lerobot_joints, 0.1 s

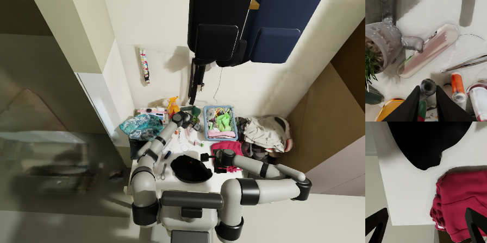R joints -55 72 -75 -142 -6 58 -58, 301 -181 148, -1 0 -100, 100 -2 -1, 89. L joints -38 4 -32 -67 -62 -2 -81, 599 8 97, 18 -5 -98, -82 55 -17, 19. Camera -140 40 1215, 57 -1 -82, 2 -100 3
{"right_j1.pos": -54.7, "right_j2.pos": 72.3, "right_j3.pos": -74.6, "right_j4.pos": -141.5, "right_j5.pos": -6.0, "right_j6.pos": 58.4, "right_j7.pos": -57.8, "right_grip.pos": 99, "left_j1.pos": -38.0, "left_j2.pos": 3.6, "left_j3.pos": -31.7, "left_j4.pos": -67.2, "left_j5.pos": -62.4, "left_j6.pos": -2.3, "left_j7.pos": -80.5, "left_grip.pos": 21}

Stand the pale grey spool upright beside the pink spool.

{"right_j1.pos": -54.7, "right_j2.pos": 72.3, "right_j3.pos": -74.6, "right_j4.pos": -141.5, "right_j5.pos": -6.0, "right_j6.pos": 58.4, "right_j7.pos": -57.8, "right_grip.pos": 99, "left_j1.pos": -34.4, "left_j2.pos": 5.9, "left_j3.pos": -29.5, "left_j4.pos": -73.7, "left_j5.pos": -57.5, "left_j6.pos": 4.6, "left_j7.pos": -81.9, "left_grip.pos": 15}
